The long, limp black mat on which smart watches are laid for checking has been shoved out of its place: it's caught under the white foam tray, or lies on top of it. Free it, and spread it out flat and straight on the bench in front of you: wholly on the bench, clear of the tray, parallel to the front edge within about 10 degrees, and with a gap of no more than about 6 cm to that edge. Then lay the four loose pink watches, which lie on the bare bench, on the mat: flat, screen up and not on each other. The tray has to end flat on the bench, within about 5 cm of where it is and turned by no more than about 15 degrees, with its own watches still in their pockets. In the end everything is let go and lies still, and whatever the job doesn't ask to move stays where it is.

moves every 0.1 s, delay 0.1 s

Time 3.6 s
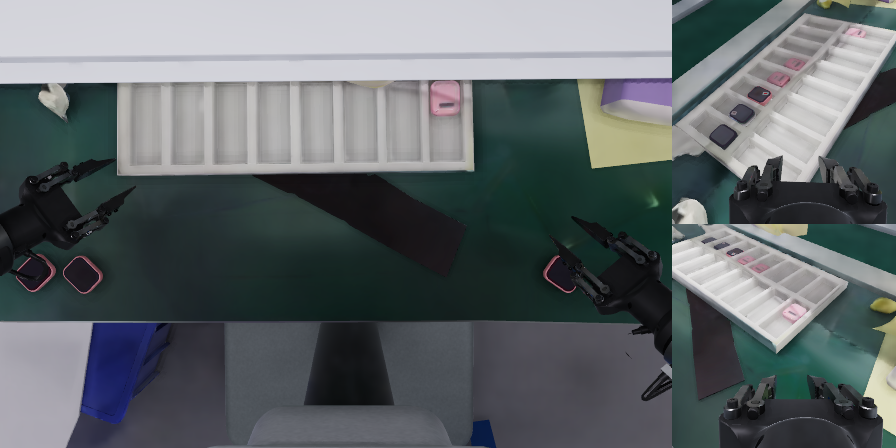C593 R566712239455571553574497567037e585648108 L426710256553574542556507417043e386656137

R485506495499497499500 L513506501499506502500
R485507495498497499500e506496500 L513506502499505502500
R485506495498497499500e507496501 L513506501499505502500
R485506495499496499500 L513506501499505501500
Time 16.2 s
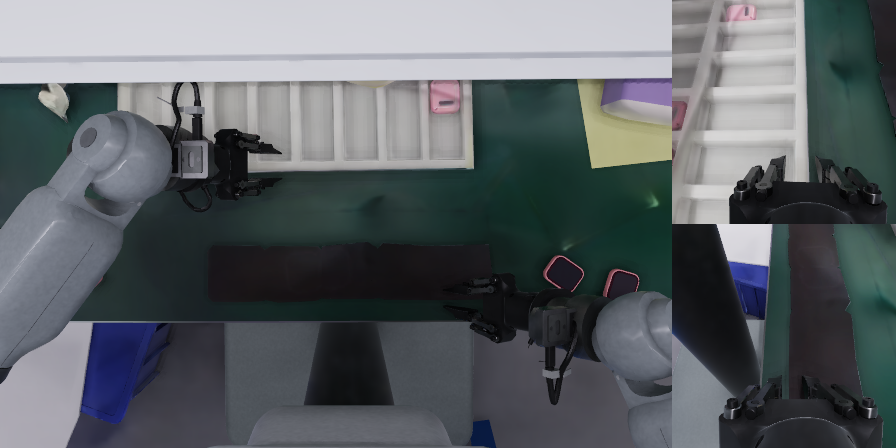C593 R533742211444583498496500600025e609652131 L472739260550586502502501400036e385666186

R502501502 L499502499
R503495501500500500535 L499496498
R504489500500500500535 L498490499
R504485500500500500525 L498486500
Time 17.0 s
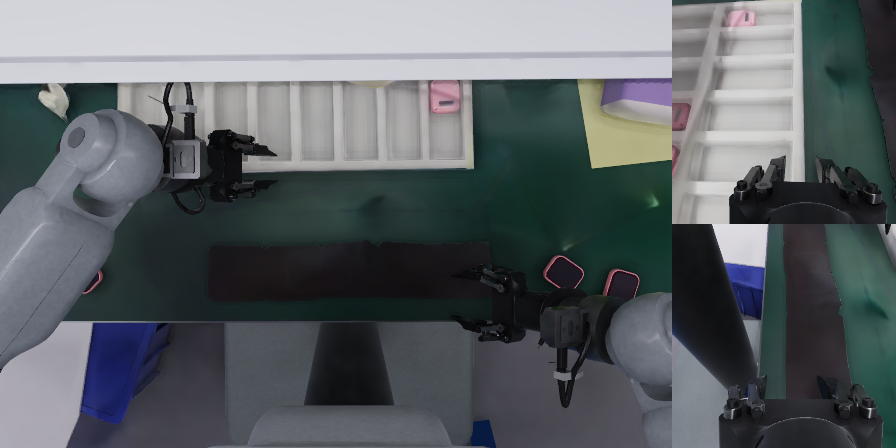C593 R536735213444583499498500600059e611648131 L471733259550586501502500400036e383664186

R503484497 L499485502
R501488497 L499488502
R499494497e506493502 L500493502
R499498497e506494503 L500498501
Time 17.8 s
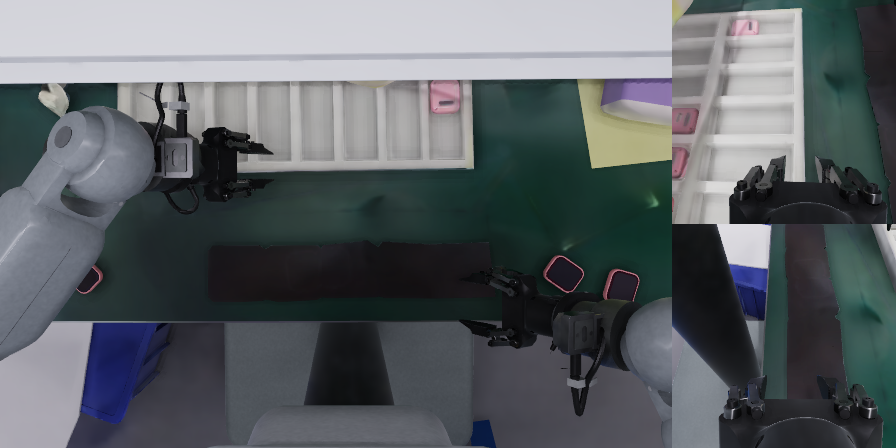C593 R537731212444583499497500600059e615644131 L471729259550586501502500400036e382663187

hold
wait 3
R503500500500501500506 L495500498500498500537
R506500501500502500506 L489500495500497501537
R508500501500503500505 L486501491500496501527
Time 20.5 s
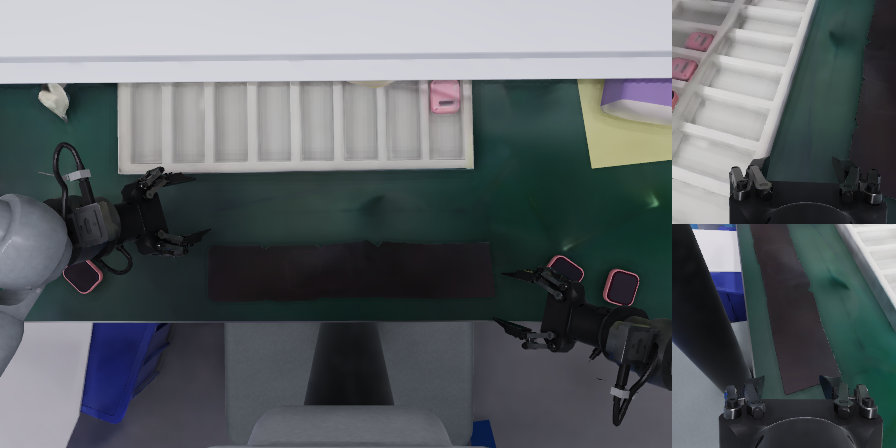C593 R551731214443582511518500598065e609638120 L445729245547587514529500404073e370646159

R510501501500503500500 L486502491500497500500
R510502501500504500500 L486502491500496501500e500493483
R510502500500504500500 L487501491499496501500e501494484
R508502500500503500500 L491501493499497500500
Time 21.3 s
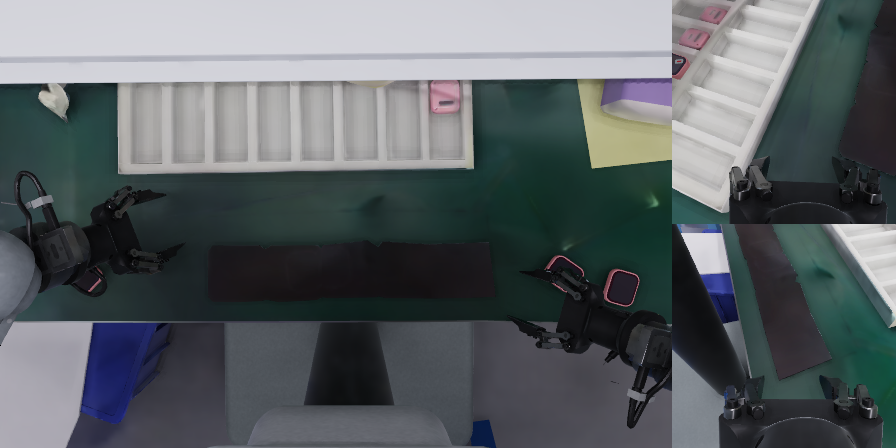C593 R557731215443581515526500597065e607637117 L435730240545587518538500407073e370640148

R510501501500504500500 L487501492500496500500
R510501501501504500500 L487501491500496500500
R510502501501503500500 L487501491500496500500
R508502500 L490502493
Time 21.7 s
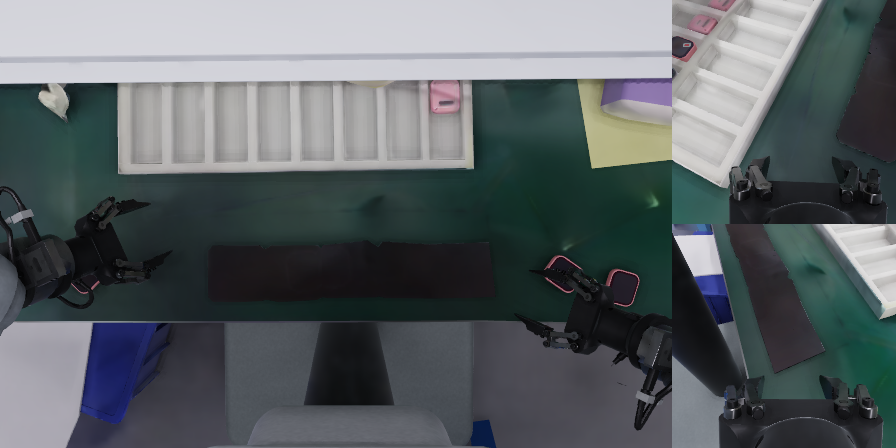C593 R560731215444581518529499596065e605636115 L430730237544587521543500410073e371637143

R508501501500503500500 L491502493499497500500
R509501501500504500500 L488502493499496500500
R510501500500504500500 L486502491499496500500
R511501500500504500500 L486502490499496500500
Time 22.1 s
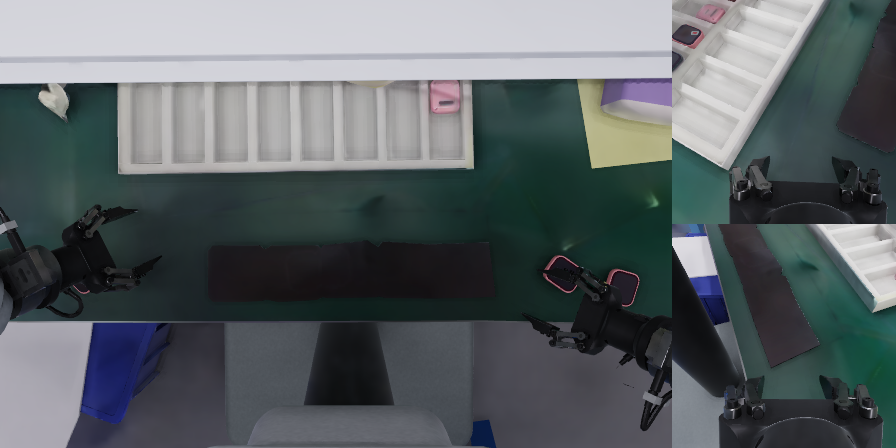C593 R562731216444580520533499594065e604636114 L426730235543587523547500412073e373636138

R510501501500504500500 L487502490500496500500
R510502501500504500500 L487502490500496500500
R510501501500504500500 L486502491499496501500
R509501500 L489502494499497501500
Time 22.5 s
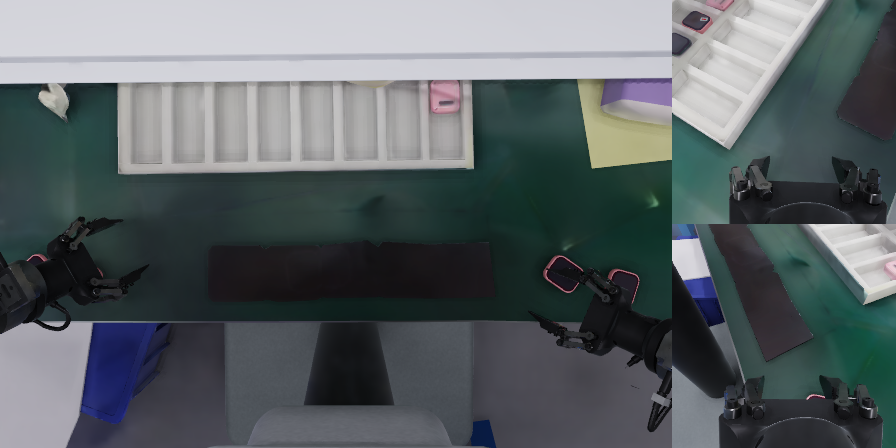C593 R565731216445580523537499593065e603636113 L421730232542587525551500414073e375634132

R509501500500503500500 L489502493499497500500
R509501500500503500500 L487502491499496500500
R510502500500504500500 L485502490499496500500
R510501501500504500500 L486502490500496500500
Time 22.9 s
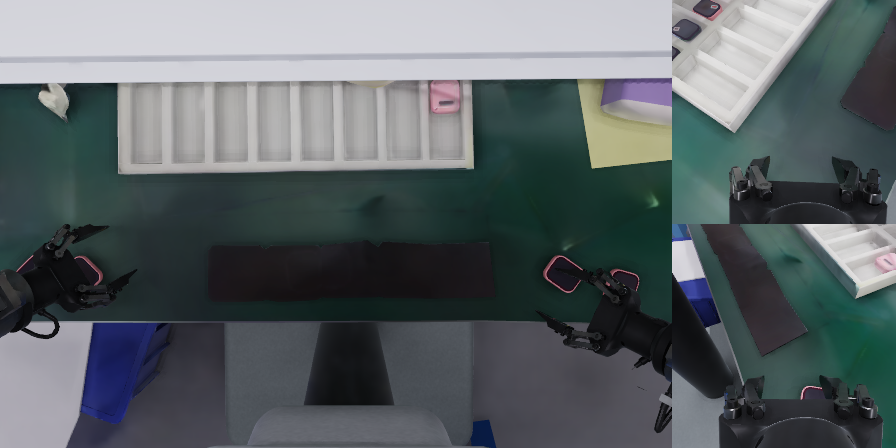C593 R568731216445580525541500591065e602636112 L416730230540588526555500416073e377633128

R510501501500504500500 L486503490500496500500
R510501501500503500500 L486503490499496501500
R511502500500504500500 L485502491499495501500
R509501500500503500500 L489502493499496500500
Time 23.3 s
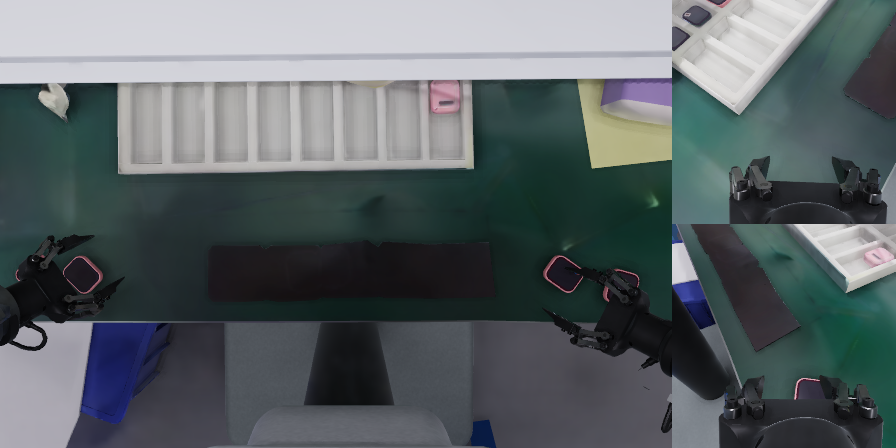C593 R571732217446580527544500590065e601636112 L412730227539588529559500419073e380632124

R508501500500503500500 L489502492499497500500
R509501501500503500500 L488501491500497500500
R510501500500504500500 L487502490499496500500
R510501500500503500500e493503497 L487502491499496500500
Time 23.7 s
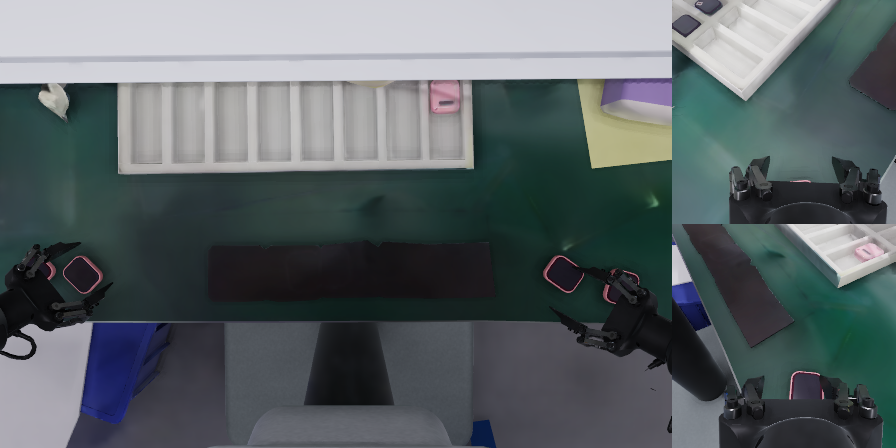C593 R573732217447579529547500588065e600636111 L408730225537588530563500422073e382631121

R509501500500503500500 L488502492499497500500
R508501502501503500500 L490502492499497500500
R507500502 L491502493
R507500502500503500500 L492502493500497500500
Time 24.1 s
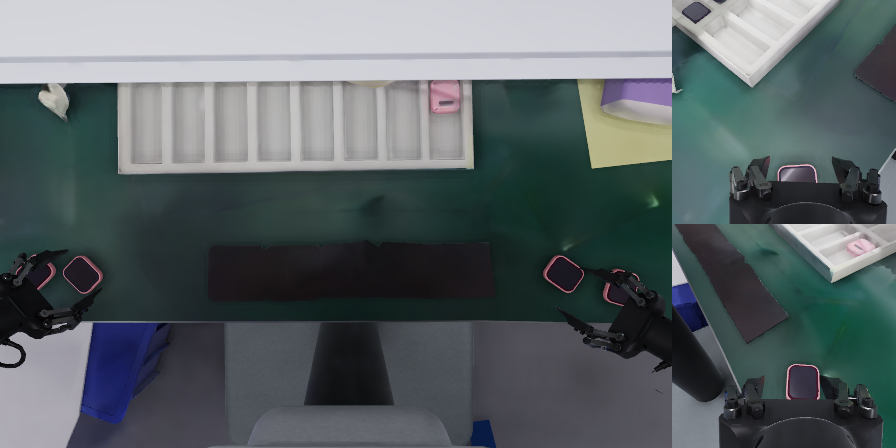C593 R576732217447579530550500587065e598637110 L403730222536588531566500425073e384631118

R507500502 L492502493
R506501501 L493502494499498500500
R505501501501502500500 L493501495
R505500502 L494501495499498500500
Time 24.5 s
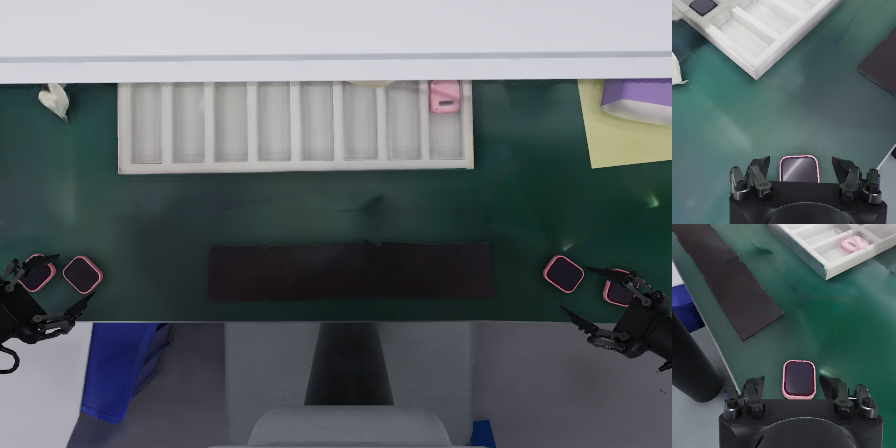C593 R577732217448579532552500585065e598637110 L400731221535588532568500426073e385630116

R505500502 L495502495
R505500501500502500500 L495502494499498500500
R505500501 L495502494
R505500501 L495501495500498500500
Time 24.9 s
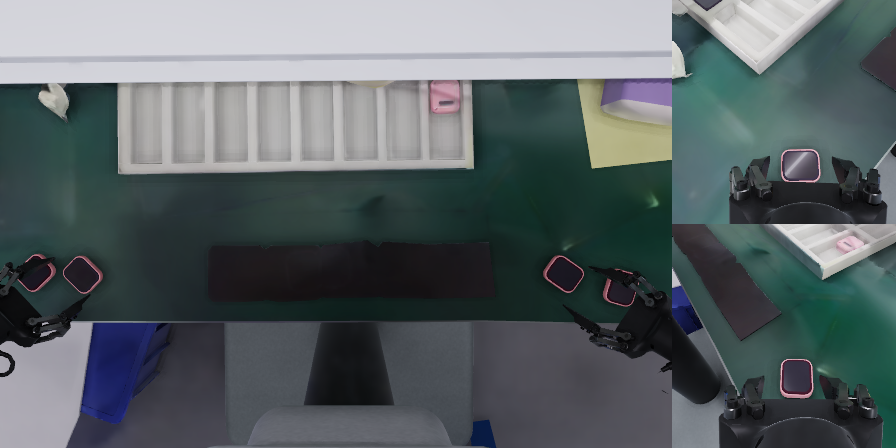C593 R578732217448579533553500585065e597637110 L399731220534588533569500428073e386630115

R505501501500502500500 L495501495
R505501501 L495502495499498500500
R505500501 L494502495
R505500502501502500500 L494501495499498500500
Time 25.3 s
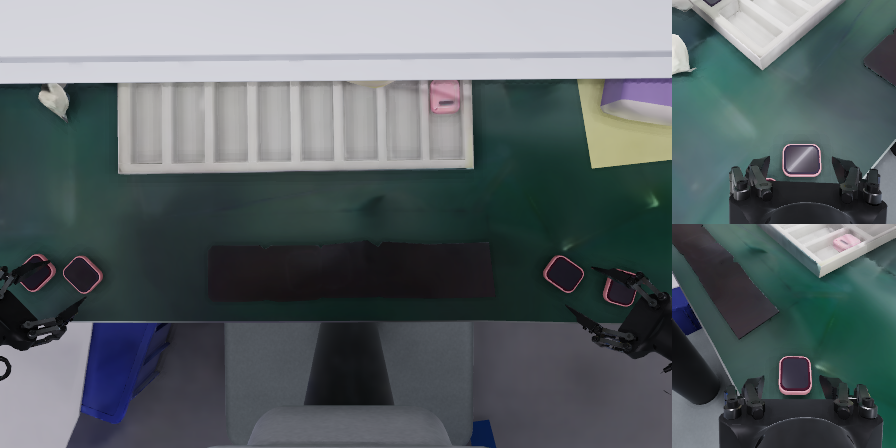C593 R579732217448579533554501584065e597637109 L397731219534588533570500429073e387630114

R505500502 L495501495
R505500501 L496502495
R504500501 L497502496
R502500501 L499501496
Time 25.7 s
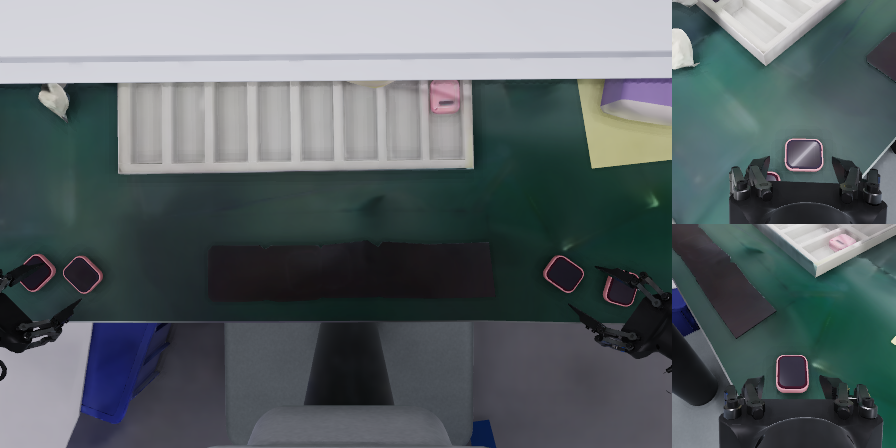C593 R580732218448579534555500583065e597637109 L396731218533588534571500430073e387629114

R502500501 L500501497
R502500501 L500501497
R502500501 L500501497
L500501498
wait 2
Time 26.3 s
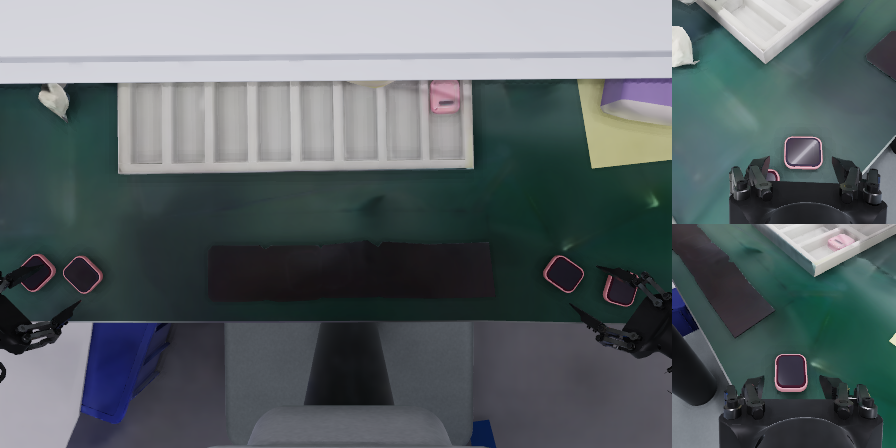C593 R581732218449579534556500583065e597638109 L395731218533588533571500430073e387630114

hold
R497505502 L502506500
R494510504 L503511502
R492510503 L503511503
R492510503 L503510504
R492511504 L504512505
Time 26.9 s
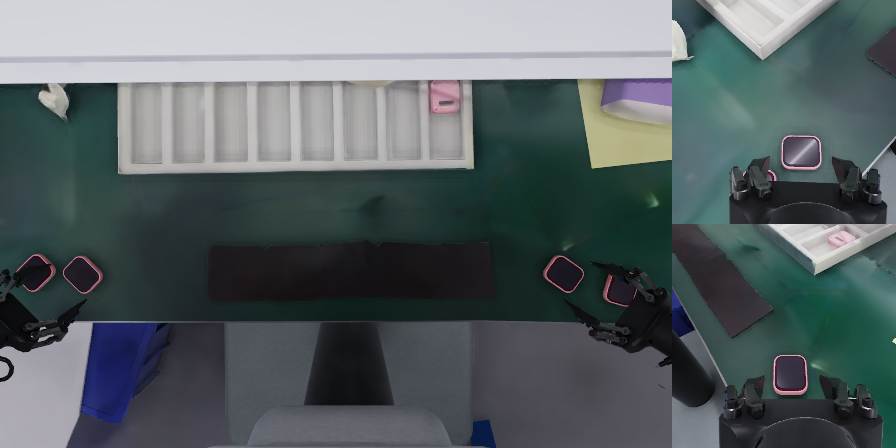C593 R579735219449579535556500583065e597639110 L397735218533588533572499430073e387631115

R492511504 L504512505
R492511504 L503512505
R492511503 L503511504
R493509503 L503510504
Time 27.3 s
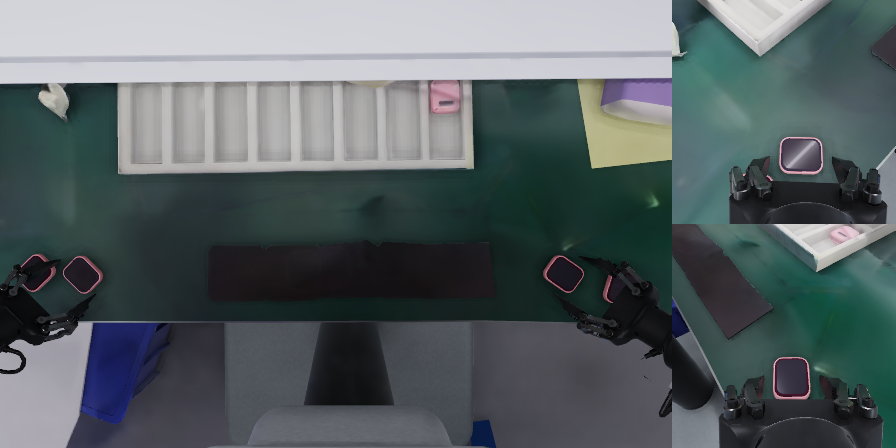C593 R576740221449579535556500583065e596642112 L398740219533588533572499430073e387633117

R496505502499500500464 L502506503501500501465
R498502500500500500464 L500502503501500501465
R499501500500500500474 L501500502501500500474
R499501499500500500488 L501499502500500500488
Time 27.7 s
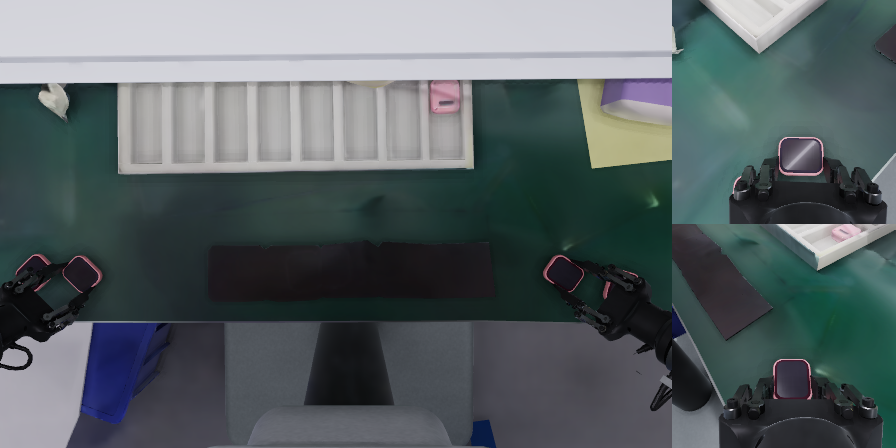C593 R575741222449579535556500583042e596643112 L398741219533588533572500430050e387635117

R499501499500500500488 L501500502500500500488
R498501499500500500488 L501499502501500500488
R499495499 L501493501
R499488499 L500488500
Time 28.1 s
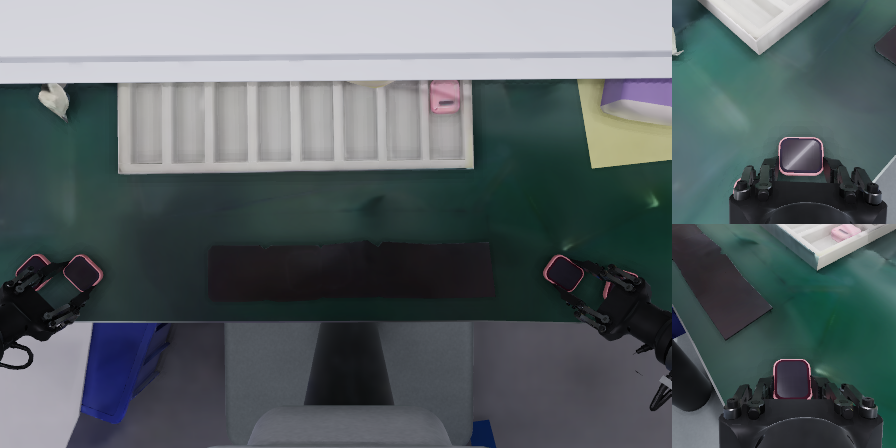C593 R575741221449579535556500583042e596643112 L399741220533588534572500430050e387634117

R499484499 L499485500
R500489500 L499490500
R500489499 L499490500
R501486499 L500487499
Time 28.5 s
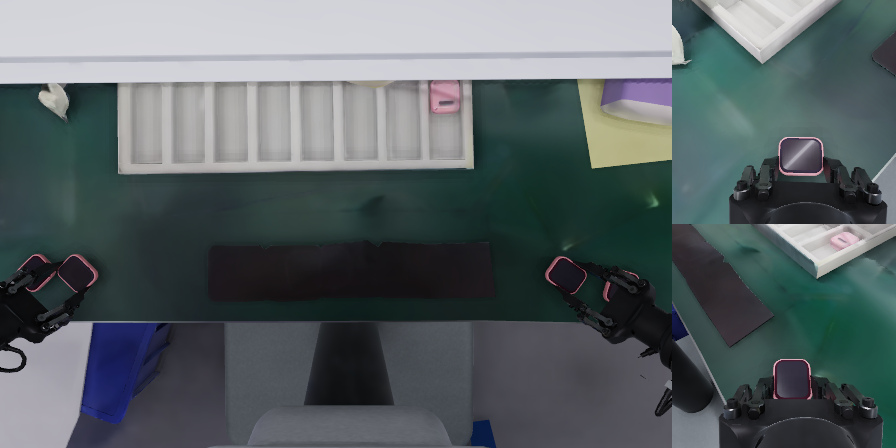C593 R575736221449579535556500583042e596641111 L399736220533588534572500430050e387633116

R501484500 L500485499
R501489500 L500489499
R500495500 L500496499
hold
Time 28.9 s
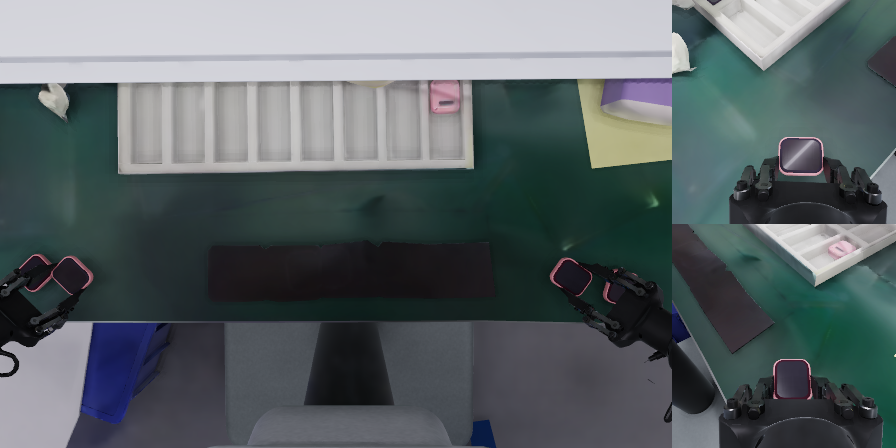C593 R575732221449579535556500583042e596640110 L399732220533588534572501430050e387631115

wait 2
R495499500500498500490 L506500499499501500490
R491499500 L512500499499503500490
R488499500500497500490 L516500500500505500490
R488499501500496500490 L515500500500504500490
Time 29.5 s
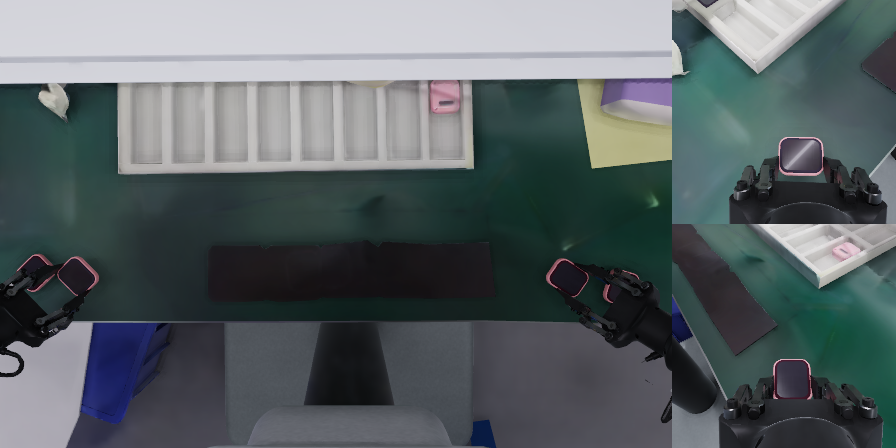C593 R573732221448579534555500584042e597639110 L402732220534588533570500429050e387631115

R489500501500496500490 L514499501500504500490
R488500502500497500490 L514499501500504500490
R488499502500497500490 L515500501500504500490
R488499502501496500490 L516500501501504500490
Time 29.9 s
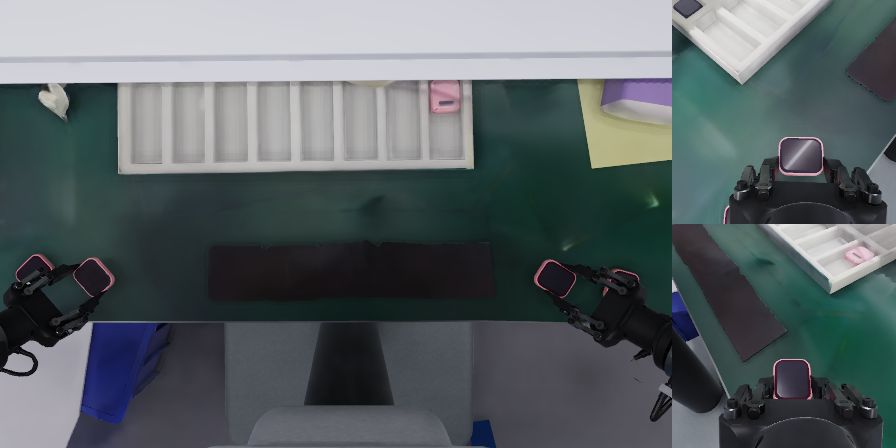C593 R569732221447579531551500586042e598640111 L407732219535588530566499425050e386630116

R488499502501496500490 L516499502501504500490
R487499502500497500490 L516499502500504500490
R488499503500497500490 L515499502500505500490
R488499503501496500490 L515499502501505500490
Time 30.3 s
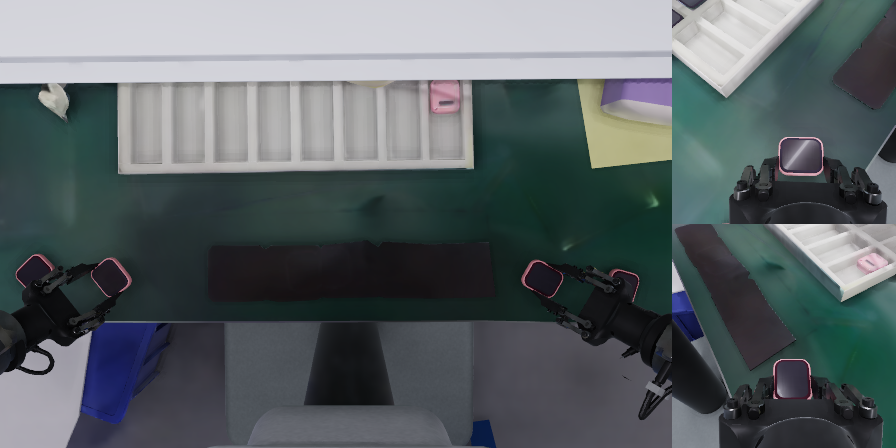C593 R564732221446579529547501588042e599640112 L414732220537588528561499421050e384631118

R490499502501497500490 L513500502501503500490
R489499502500497500490 L514500502500503500490
R489499502500497500490 L514499501500504500490
R488499503501496500490 L515499502501505500490
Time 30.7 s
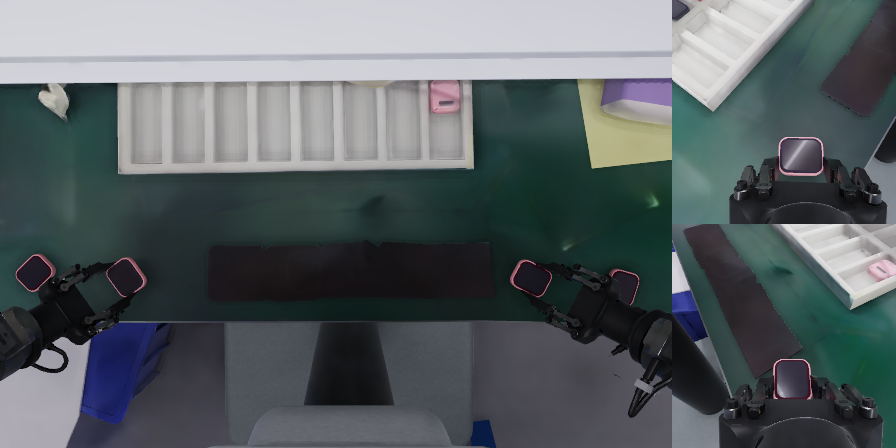C593 R560732221445579526544501590042e600641114 L419732220539588526557499418050e383631119

R488499502501497500490 L515500501501504500490
R488499502500497500490 L516499502500504500490
R488499502500496500490 L516499501500504500490
R488499502501496500490 L516499502501505500490
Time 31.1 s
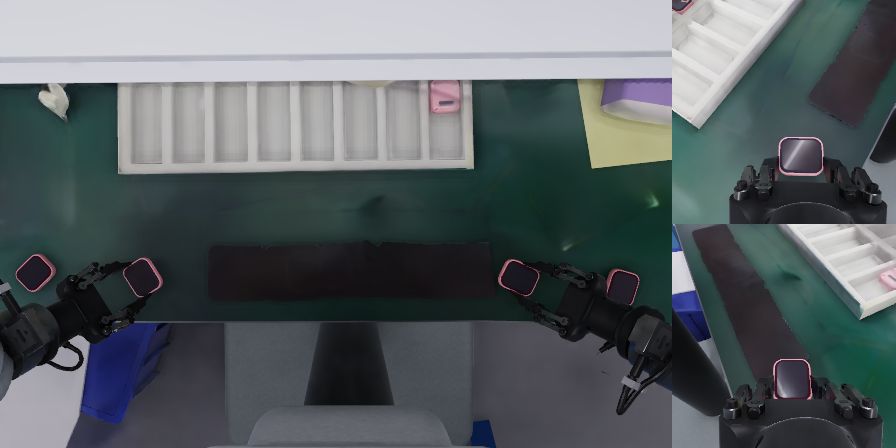C593 R556732221444579525541501591042e601642115 L425732220540588525553499415050e381632121

R489499502501497500490 L513500501500504500490
R489499502500497500490 L513499502500503500490
R489499502500497500490 L514499502501504500490e499506505
R488499502501496500490 L516499501501504500490
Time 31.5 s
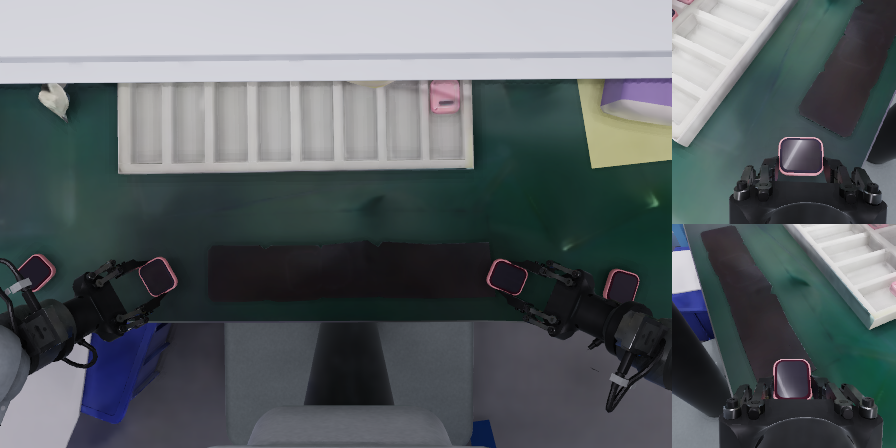C593 R551732221443579522536501593042e603643117 L431732220541588522548500412050e380633124

R487499501501496500490 L516499501500504500490
R487499502500497500490 L516499501500504500490
R488499502500497500490 L515499502501504500490
R488499503501496500490 L516500501501504500490
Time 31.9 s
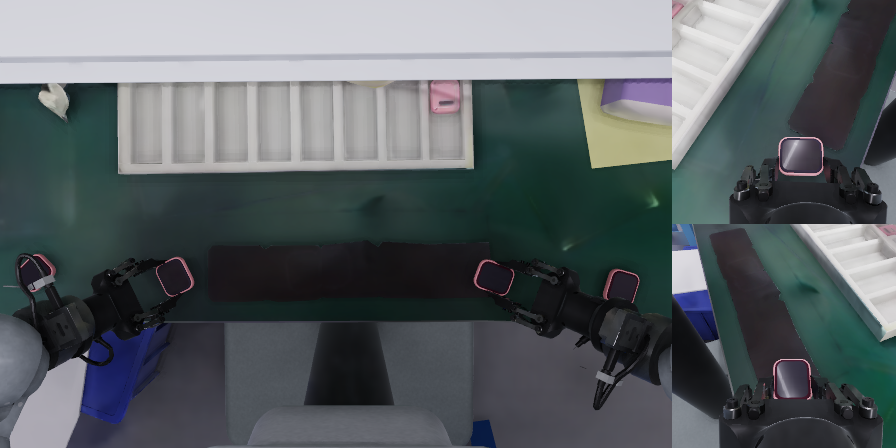C593 R547732221442579519532501595042e604644119 L437732220543588520544500410050e378635127

R490499502501497500490 L513500501500504500490
R490499502501497500490 L513499502500504500490
R489499502500497500490 L514499502500504500490
R488499502500497500490 L516499501500504500490
